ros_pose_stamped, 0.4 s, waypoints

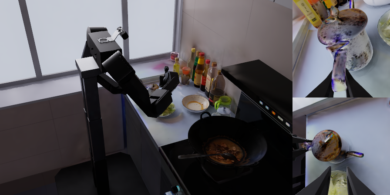R 513 121 137, -12 62 -78, 95 -15 -26, 27. L 412 212 56, 88 5 -46, -13 -93 -36, 17. Base. Camera -253 -1466 1246, 31 76 -56, 93 -38 0
right_pose: {position: {x: 0.5130, y: 0.1210, z: 0.1369}, orientation: {x: -0.744, y: -0.579, z: -0.153, w: 0.296}}
right_gripper: {position: 0.0267}
left_pose: {position: {x: 0.4120, y: 0.2119, z: 0.0565}, orientation: {x: -0.842, y: 0.151, z: -0.503, w: 0.121}}
left_gripper: {position: 0.0165}
base: {forward: 0.0000, left: 0.0000, turn_left: 0.000}

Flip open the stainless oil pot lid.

right_pose: {position: {x: 0.5180, y: 0.1571, z: 0.1316}, orientation: {x: -0.759, y: -0.547, z: -0.137, w: 0.327}}
right_gripper: {position: 0.0282}
left_pose: {position: {x: 0.4120, y: 0.2118, z: 0.0565}, orientation: {x: -0.842, y: 0.151, z: -0.503, w: 0.120}}
left_gripper: {position: 0.0000}
